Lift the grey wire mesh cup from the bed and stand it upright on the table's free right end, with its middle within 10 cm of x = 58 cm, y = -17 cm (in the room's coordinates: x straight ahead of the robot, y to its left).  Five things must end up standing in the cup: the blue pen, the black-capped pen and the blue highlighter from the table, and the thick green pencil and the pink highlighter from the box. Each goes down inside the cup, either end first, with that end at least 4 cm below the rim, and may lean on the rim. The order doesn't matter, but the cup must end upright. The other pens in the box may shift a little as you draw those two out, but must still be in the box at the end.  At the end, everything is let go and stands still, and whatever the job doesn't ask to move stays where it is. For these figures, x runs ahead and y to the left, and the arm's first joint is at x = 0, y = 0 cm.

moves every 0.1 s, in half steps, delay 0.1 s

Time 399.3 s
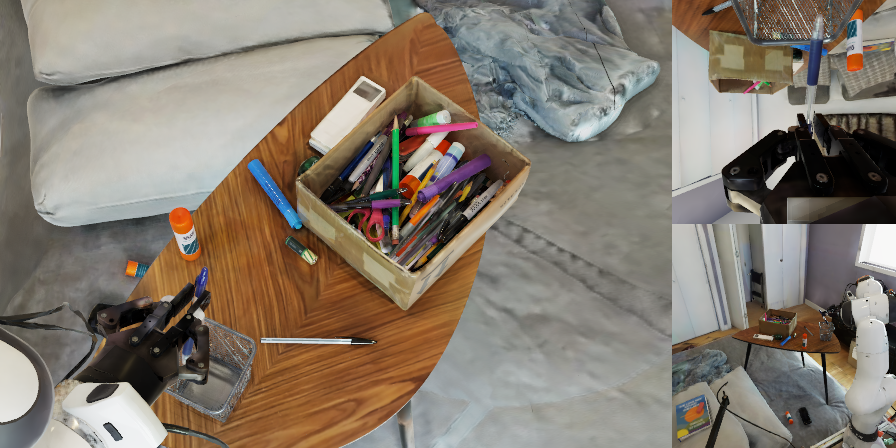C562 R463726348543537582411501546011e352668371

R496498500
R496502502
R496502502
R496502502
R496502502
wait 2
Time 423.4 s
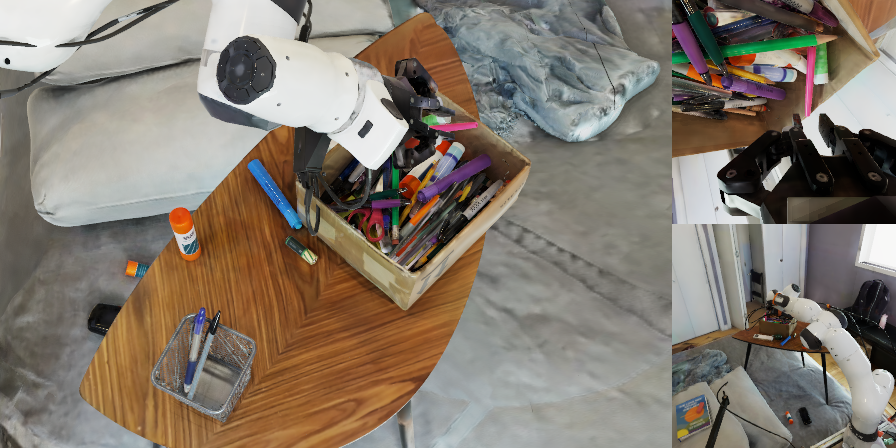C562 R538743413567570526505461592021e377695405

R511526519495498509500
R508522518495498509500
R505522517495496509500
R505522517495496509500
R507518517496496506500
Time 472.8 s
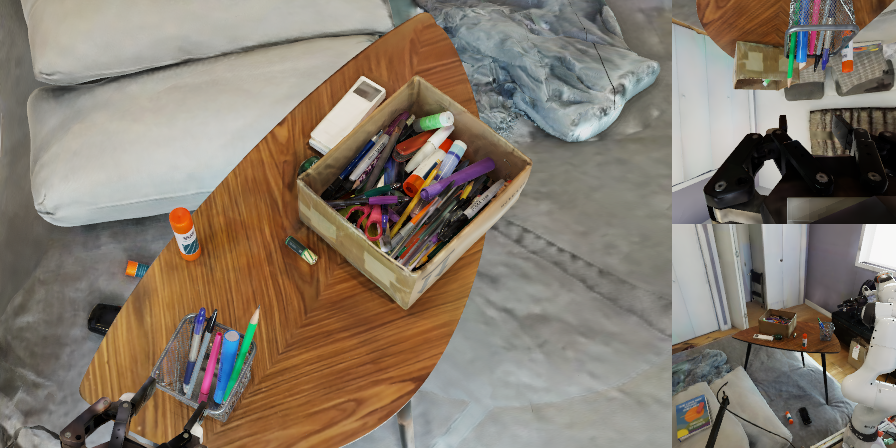C562 R461721319540535585410499543050e350679342

hold
hold
hold
hold
hold
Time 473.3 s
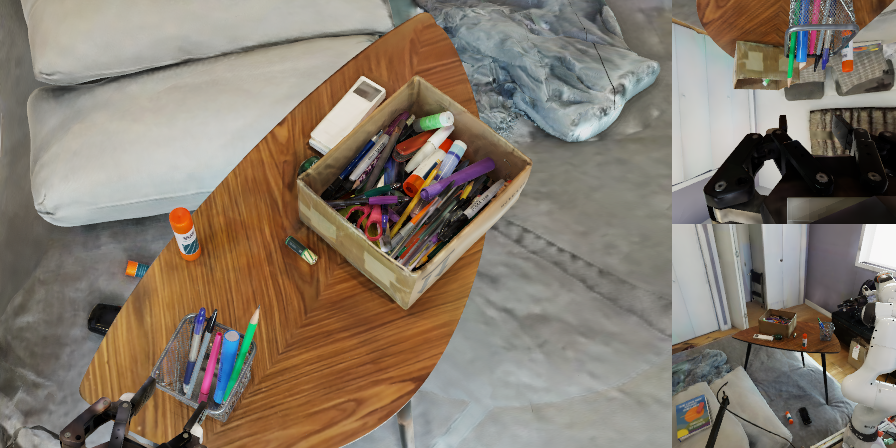C562 R461721319540535585410499543050e350679342

hold
hold
hold
hold
hold
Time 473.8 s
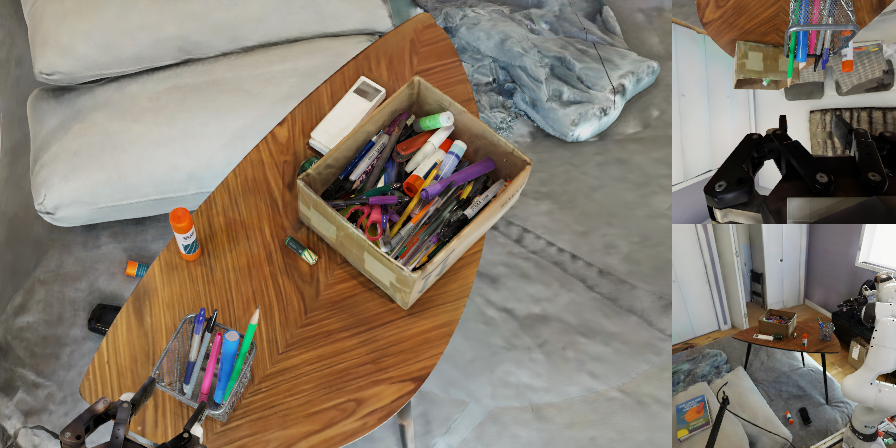C562 R461721319540535585410499543050e350679342

hold
hold
hold
hold
hold
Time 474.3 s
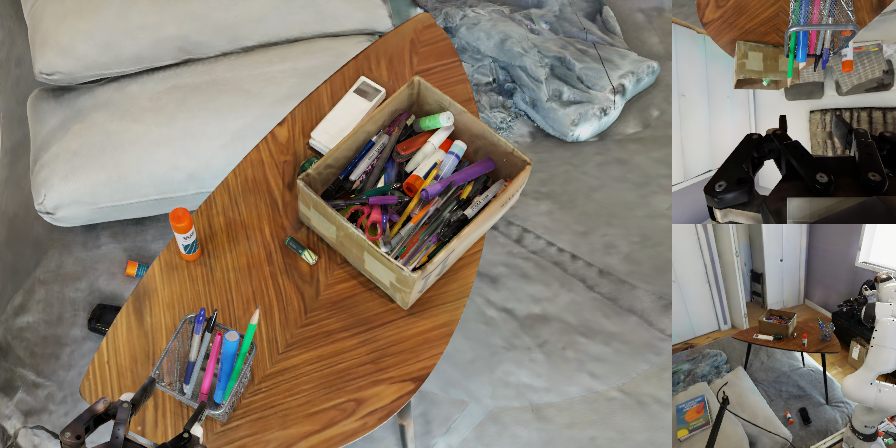C562 R461721319540535585410499543050e350679342

done
